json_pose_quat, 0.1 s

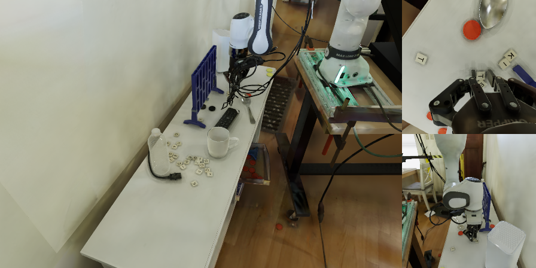R 404 -122 15, 0 0 -100, 90 44 0, 31. Camera 566 1070 825, 1 -72 -69, -100 0 -1
{"arm": {"position": [0.404, -0.122, 0.015], "rotation": [0.003, 0.528, 0.849, 0.000], "gripper": 0.031}}

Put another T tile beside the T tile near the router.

{"arm": {"position": [0.403, -0.122, 0.013], "rotation": [0.003, 0.524, 0.852, 0.000], "gripper": 0.028}}
